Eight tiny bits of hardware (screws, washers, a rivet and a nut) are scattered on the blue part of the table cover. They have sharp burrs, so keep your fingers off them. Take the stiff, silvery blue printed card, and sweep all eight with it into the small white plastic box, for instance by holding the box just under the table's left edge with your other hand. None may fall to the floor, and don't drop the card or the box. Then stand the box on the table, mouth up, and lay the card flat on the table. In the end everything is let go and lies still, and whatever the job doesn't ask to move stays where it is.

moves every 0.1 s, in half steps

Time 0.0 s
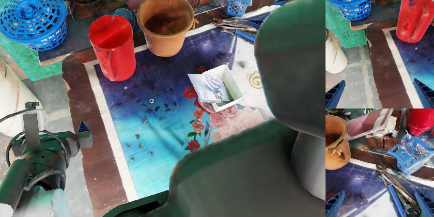C566 R570661400448556565578498563104e642637304 L435665316490557582599500512104e462640200

L507500506501502498500e497502503
L523500521505504491500e492504512
L550498543507510483500e483510522
L576496563509516476500e473512536
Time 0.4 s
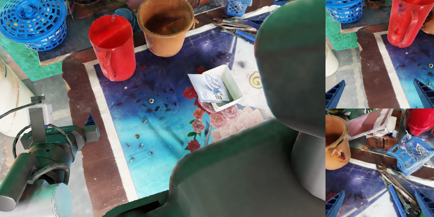C566 R570661400448556565578498563104e642637304 L442665322499554584599491507104e460642204

L597490575511520468500e467514549
L617488579511524462500e463514556
L636484578508526459500e460512568
L648484571504528455500e456508575
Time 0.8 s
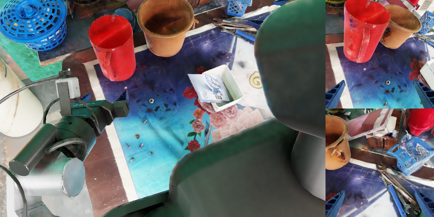C566 R570661400448556565578498563104e642637304 L468661338528544585592463489104e452644216

L655482561500532456500e456502583
L653488546491532458500e454496589
L648492534484532460500e455488593
L638502519479530465500e457480592
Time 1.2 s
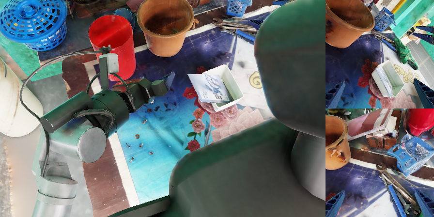C566 R570661400448556565578498563104e642637304 L499659346558536573572435475104e443643233

L621514507473526470500e463472587
L602524498470520475500e466464584
L580534496466516482500e469458579
L559542492464512488500e472454575
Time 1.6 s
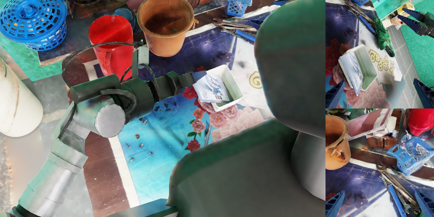C566 R570661400448556565578498563104e642637304 L519663346574539555555418483104e437636250

L535546495466504495500e477452566
L516550496467500499500e480450557
L500546500471498500500e484452549
L486544504474494503500e487454540
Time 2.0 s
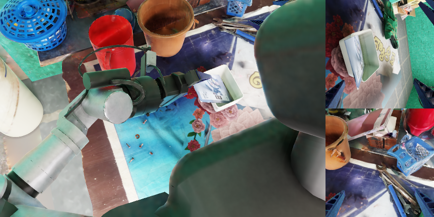C566 R570661400448556565578498563104e642637304 L522672345575548545553415502104e433626261

L477540506478492504500e491460533
L477532508482492505500e493466525
L477524508486492504500e495474517
L486512504493496502500e497484510
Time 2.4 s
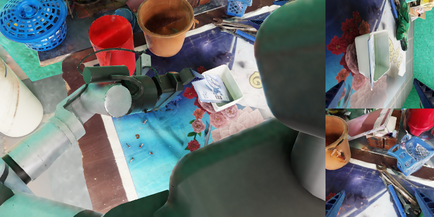C566 R570661400448556565578498563104e642637304 L519678347572555543554417515104e431620266

L491506502e498494501
hold
hold
hold
hold
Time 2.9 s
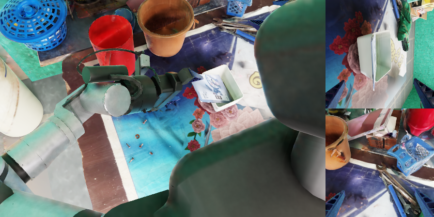C566 R570661400448556565578498563104e642637304 L518678347571555543555418516104e431620267

L501504502500498500486
L505508504500498500486
L511516505502500501464
L516520509502500501471
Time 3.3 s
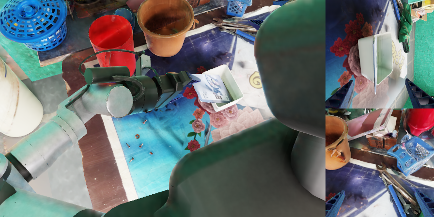C566 R570661400448556565578498563104e642637304 L519680348571555544555418515072e432621267

L520526510500500500460
L521528512500500500473
L525526515500500500473
L527526516500500500486
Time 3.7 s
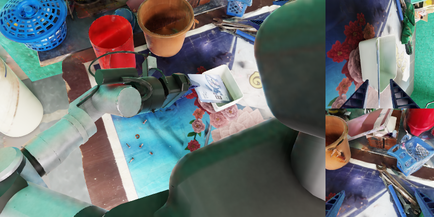C566 R570661400448556565578498563104e642637304 L523686351570555544555418516030e436625271

L521518512500500500492
L513512506
L507504504500500500473
L506502502500502500474
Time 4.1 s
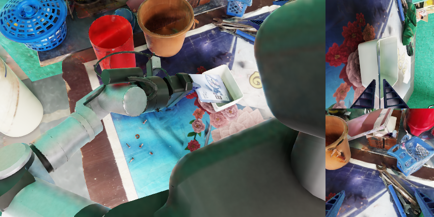C566 R570661400448556565578498563104e642637304 L525688352570556544555418516013e438626273

L504500501500502500487
hold
hold
hold
L502496499
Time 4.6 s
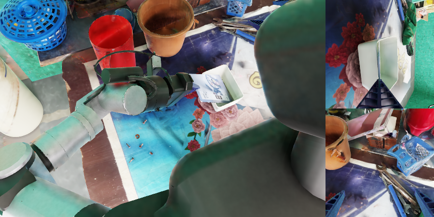C566 R570661400448556565578498563104e642637304 L525687352571556544555418516002e438626273

L501492498
L499478498
L496470499
L498466499
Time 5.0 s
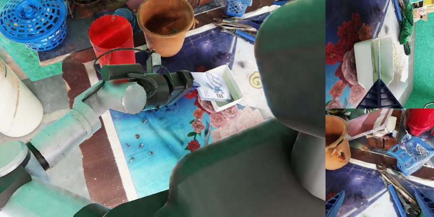C566 R570661400448556565578498563104e642637304 L525683352571556544555418516002e436624273

L498468499
L498480501
L498492501
hold
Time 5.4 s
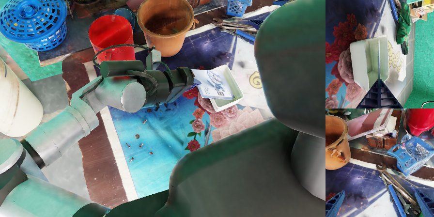C566 R570661400448556565578498563104e642637304 L525680352571556544555418516002e435621273

hold
L498490501500498500499
L496480501
L496466501499492498499
L496458501497484497499
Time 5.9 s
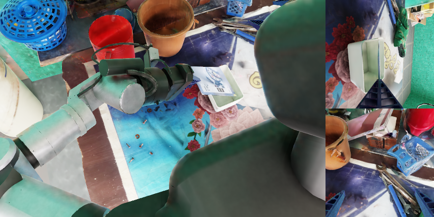C566 R570661400448556565578498563104e642637304 L524675352569556547553418520002e434619273

L497462503495478495499
L501468504494476492499
L500480506493472490499
L501486511493468488499
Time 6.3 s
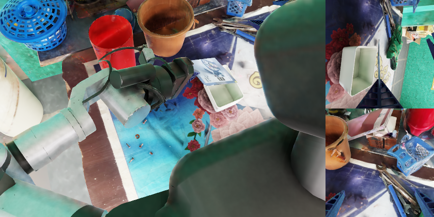C566 R570661400448556565578498563104e642637304 L523670355561554557542416534002e433619270

L504492509492466485499
L504490509492466483499
L504488509494466484499
L503488511494466484499
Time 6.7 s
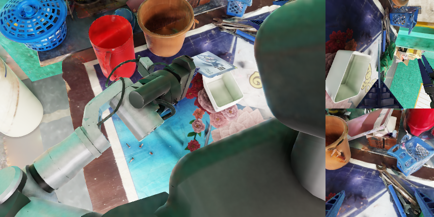C566 R570661400448556565578498563104e642637304 L523668357550552569523415547002e438633264

L504490509495466482499
L501490511497466480499
L502490509498468479499
L501492511498468479499
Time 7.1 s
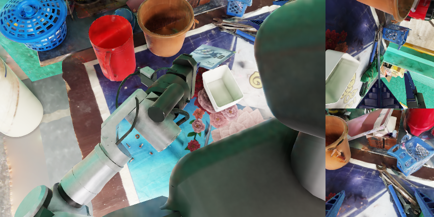C566 R570661400448556565578498563104e642637304 L523667360540548578502414552002e447644259

L501494511499470483499
L502494507499474483499
L501494504499484487499
L499498502500490492499
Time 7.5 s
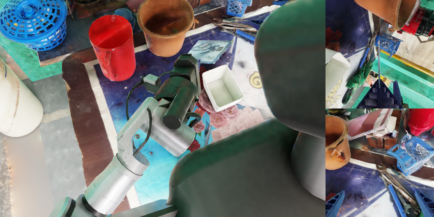C566 R570661400448556565578498563104e642637304 L523665362530544584482416551002e458653254

L499498502499494496499
hold
hold
hold
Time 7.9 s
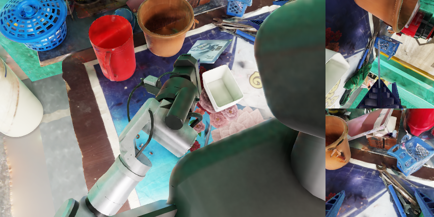C566 R570661400448556565578498563104e642637304 L523666362529545585481416551002e459654254

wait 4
R495498496499500502500e502498499
R483496487495498509500e511488499
R467494470490496520500e522476496
R455494454484496529500e531464492
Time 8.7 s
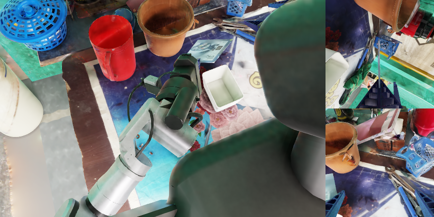C566 R565660396442553562576510564104e645633304 L523665362530544585480416551002e459654254

R443492438476496535500e535454493
R438490424466498540500e539444494
R439490414458500546500e539434494
R447490410449506548500e537428496
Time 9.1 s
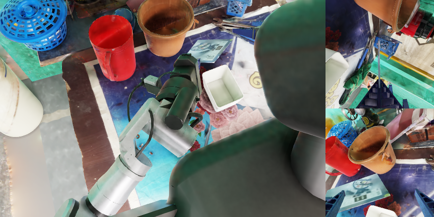C566 R552656380425545549567550555104e653621303 L523665362530544585480416551002e459654254

R457492411439512547500e532424499
R466492415433516545500e526422505
R479496429430524542500e521420508
R491502445429530538500e513424512
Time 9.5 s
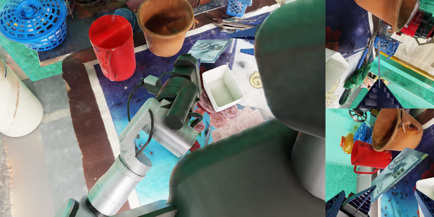C566 R545654365417540540547588511104e658606304 L523665362530544585480416551002e459654254

R501508459431532532500e506430514
R512516474435534525500e502436515
R517520484445534520500e498446516
R519522491454532514500e496454515
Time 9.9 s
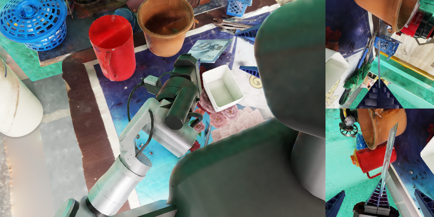C566 R547656361420542542526588461104e658594307 L523665362530544585480416551002e459654254

R519518493466524509500e496462515
R514514496480514503500e498478508
R505506497494504500500e499492502
hold
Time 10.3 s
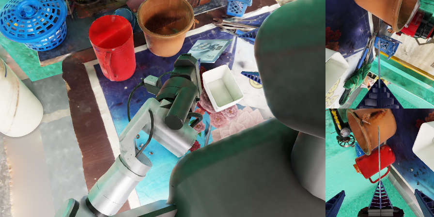C566 R549658360422545544520584449104e658590308 L523665362530544585480416551002e459654254

hold
hold
hold
R493504504500500500486
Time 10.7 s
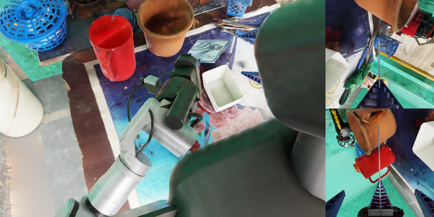C566 R549658360422545544520584449104e658590309 L523665362530544585480416551002e459654254

R485508508500502500486
R475512516502500501464
R465518519500500500471
R463516521499500502460
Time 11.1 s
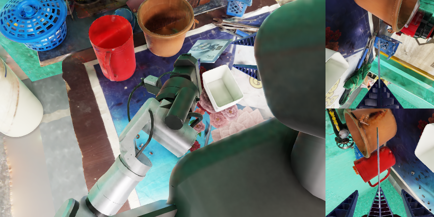C566 R544662363423546544520584449059e654592317 L523665362530544585480416551002e459654254

R466512517502500501473
R473512515500500500485
R478508510499500502486
R483506510501500502488
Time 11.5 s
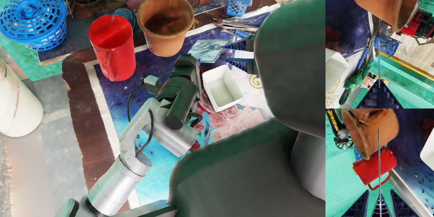C566 R539664366423545545520584449031e651597322 L523665362530544585480416551002e459654254

R485506508500500500493
R485506508
R486504506
R491502504
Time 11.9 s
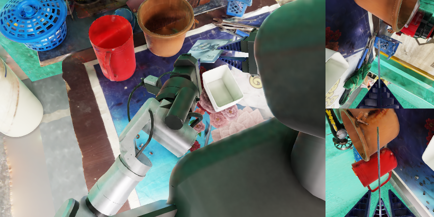C566 R537665367423546544520584449027e650599324 L523665362530544585480416551002e459654254

R493502504
R490504506
R493502504499500502473
R498498501501500502473
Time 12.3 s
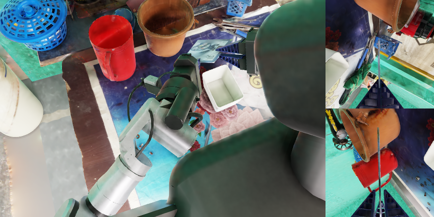C566 R536666368423545545520584449008e649600325 L523665362530544585480416551002e459654254

R498498499500500500486
hold
hold
hold
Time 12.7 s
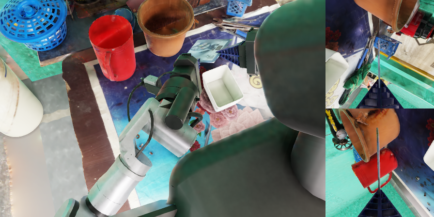C566 R536666368423546545520584449001e649600325 L523665362530544585480416551002e459654254

hold
hold
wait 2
L500500500500500500514
L500500500500500500507
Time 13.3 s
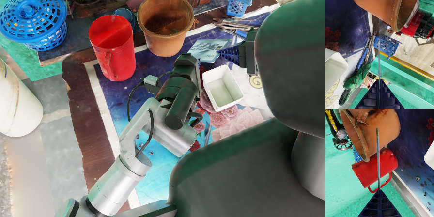C566 R535666368423545544520584449001e649600325 L523665362530544585480416551006e459654254

hold
hold
hold
hold
hold
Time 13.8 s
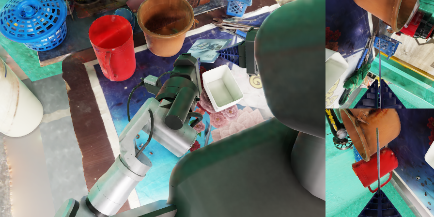C566 R535666368423545544520584449001e649600325 L523665362530544585480416551007e459654254

L500500500500500500515
L499500498500500500515
L494492486500500500518
L491486473500500500510
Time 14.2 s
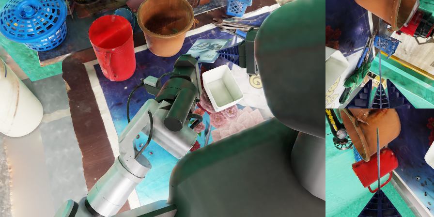C566 R535666368423545544520584449001e649600325 L523664361530544585480416551024e459654253

R502502501 L488486463498500499506
L489488457494500498500
R503500503502496499499 L501502459483500495500
R505498504503492497499 L514514465475498493500
